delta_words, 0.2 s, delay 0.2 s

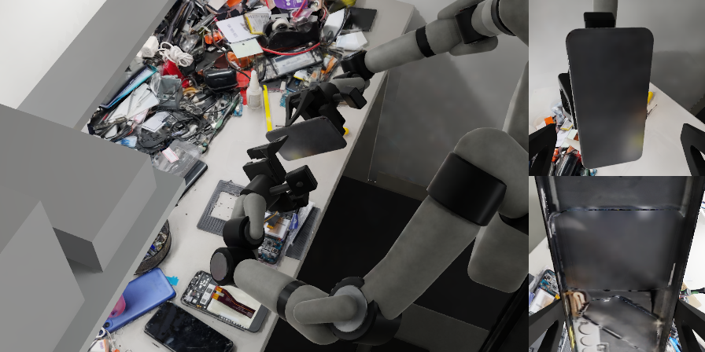R 75 1050 885, -46 0 -89, -60 -74 30, 78. L 57 1020 804, 57 15 81, 50 72 -48, 89. Camera 1217, 0 80 60, 100 0 0

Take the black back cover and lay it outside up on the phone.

R left 1 up 3 away 1 tipaway 0 close 7 L right 1 down 2 tipaway 0 open 1
